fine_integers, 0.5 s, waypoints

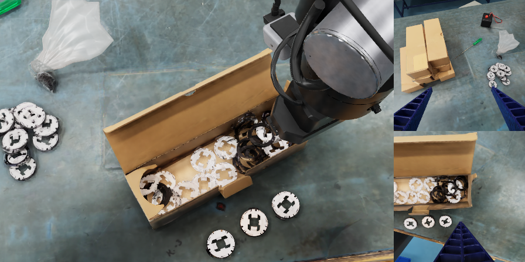R 339 -310 114, 14 6 -99, 37 -93 0, 0. L 340 324 262, 77 -21 -60, -25 -97 1, 103. Camera 103 -147 727, 38 -4 -92, -13 -99 -1
33906,-30986,11379,-30462,-5799,-2259,0,33964,32447,26207,26852,-3376,13350,10340

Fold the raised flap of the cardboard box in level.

39764,-34261,10704,-30438,-5854,-2266,0,33964,32447,26207,26852,-3376,13350,10340
